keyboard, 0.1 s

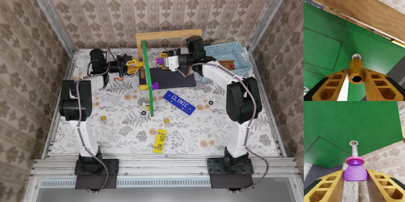R 25 723 636, -90 32 28, -8 -78 62, 33. L -95 722 612, 99 1 11, -4 -92 39, 24. Camera 950, -3 87 49, 100 3 0

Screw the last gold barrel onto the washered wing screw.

R> a1 x33 L> x23
